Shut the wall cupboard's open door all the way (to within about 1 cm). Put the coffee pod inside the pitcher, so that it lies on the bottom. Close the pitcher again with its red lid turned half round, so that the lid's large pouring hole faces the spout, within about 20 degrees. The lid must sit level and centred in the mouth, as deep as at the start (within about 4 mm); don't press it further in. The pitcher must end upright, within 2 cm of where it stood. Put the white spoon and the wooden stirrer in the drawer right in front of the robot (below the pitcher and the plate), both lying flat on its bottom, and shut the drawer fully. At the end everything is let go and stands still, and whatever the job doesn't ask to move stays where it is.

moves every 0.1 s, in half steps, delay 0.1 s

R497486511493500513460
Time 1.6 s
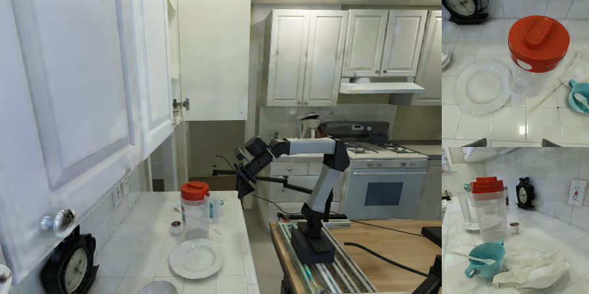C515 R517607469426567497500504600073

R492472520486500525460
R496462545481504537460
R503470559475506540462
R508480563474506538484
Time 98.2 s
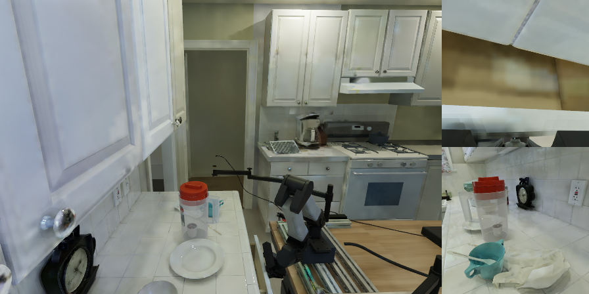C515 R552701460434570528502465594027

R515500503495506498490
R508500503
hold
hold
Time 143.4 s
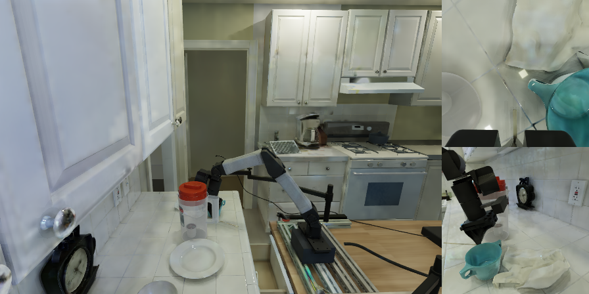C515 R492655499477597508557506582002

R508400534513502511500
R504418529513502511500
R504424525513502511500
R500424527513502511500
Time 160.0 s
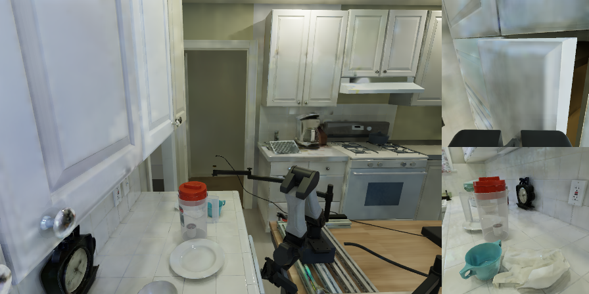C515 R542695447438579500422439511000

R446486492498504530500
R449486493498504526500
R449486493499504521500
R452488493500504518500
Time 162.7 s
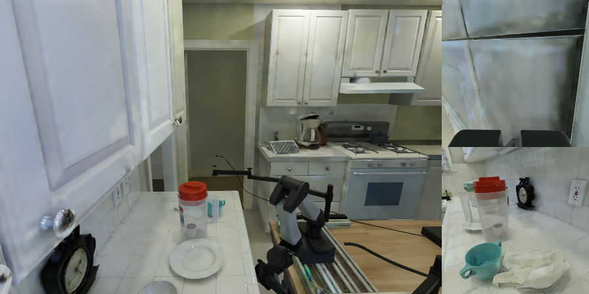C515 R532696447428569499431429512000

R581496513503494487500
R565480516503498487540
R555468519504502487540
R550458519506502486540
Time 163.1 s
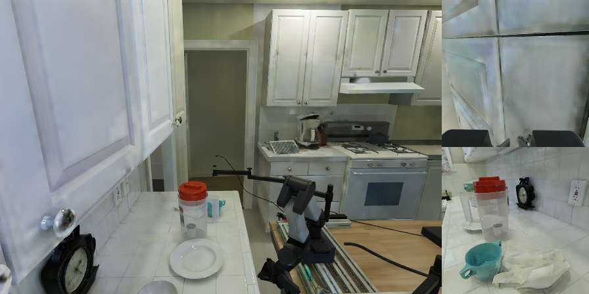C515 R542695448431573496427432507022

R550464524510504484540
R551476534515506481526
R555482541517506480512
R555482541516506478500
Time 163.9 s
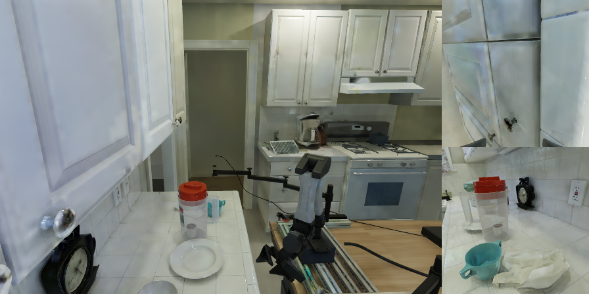C515 R545681446433574496426434511075

R544472529513506482500
R543470527511506483500
R541470528512506485500
R543470532514506484500
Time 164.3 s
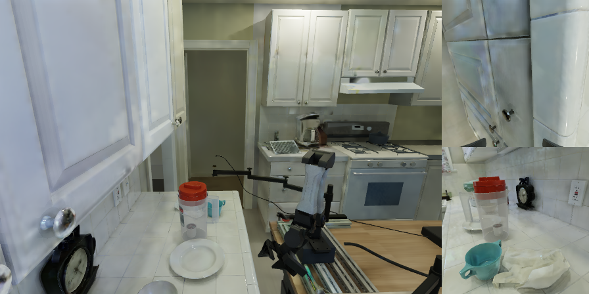C515 R547674447435576498424436512075

R543468532514506484500
R535462520509506486500
R528458510504504491500
R526474511504504491500
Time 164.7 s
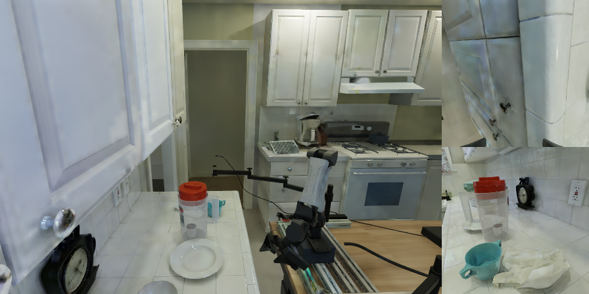C515 R548667446436577499424437513075

R527490518507502492500
R530504523511502490500
R530506523509502491500
R526506520507502492500
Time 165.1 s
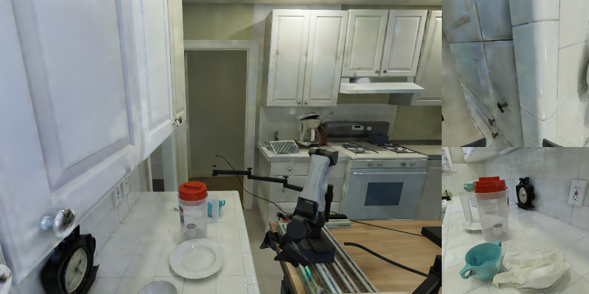C515 R549664446436577499423437514075

R523504518505502493500
R520504517505502493500
R516504514506502495500
R513506511504500495500
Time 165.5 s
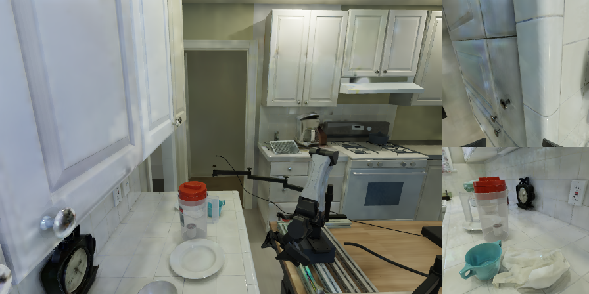C515 R550664447438578500422439514075

R506504508
R503502505
R502502504
R502504504
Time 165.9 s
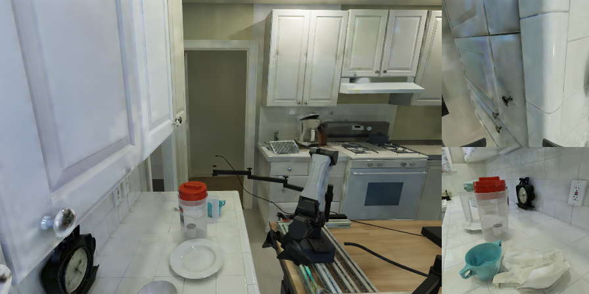C515 R551664448439579501422439513075

R502504504
R502504504
R502504504
hold
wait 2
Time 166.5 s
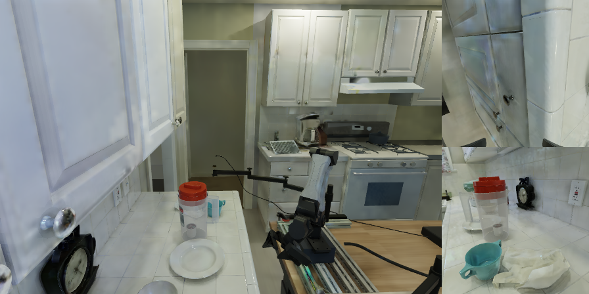C515 R552665448439579502421440513075

hold
hold
hold
hold
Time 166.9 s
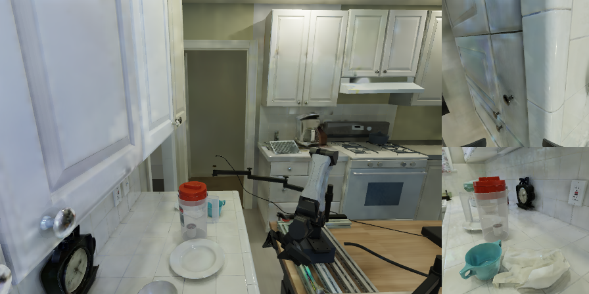C515 R552665448439579502421440513075

hold
hold
hold
hold
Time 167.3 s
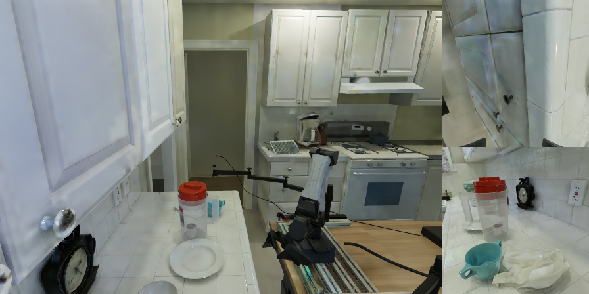C515 R552665448439579502421440513075

hold
hold
hold
hold
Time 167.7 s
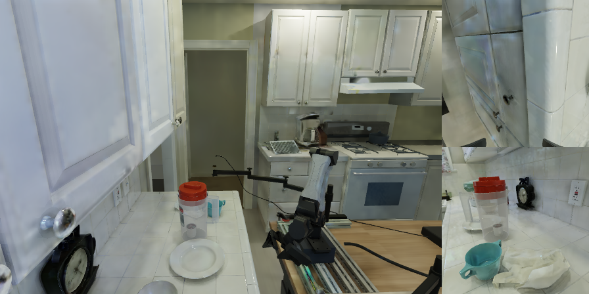C515 R552665448439579502421440513075

done
